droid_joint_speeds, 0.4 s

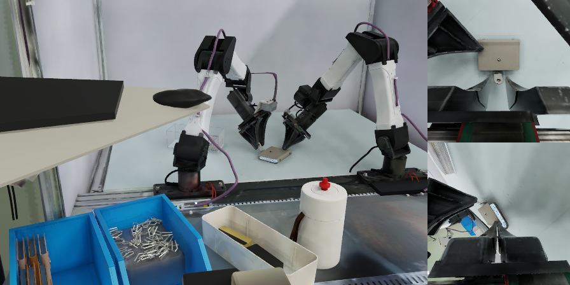R joints 24 108 55 -16 -41 30, 258 -53 28, -2 71 -70, 2 -70 -71, 0. L joints -31 125 91 -69 43 107, 269 36 40, -49 -51 -70, -73 69 0, 34. Camera -1033 393 534, 93 -14 -35, -15 -99 0

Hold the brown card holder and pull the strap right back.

[-0.02, -0.15, 0.06, -0.13, -0.09, 0.04, 1.00, 0.01, 0.14, 0.34, -0.24, 0.04, -0.58, 0.59]
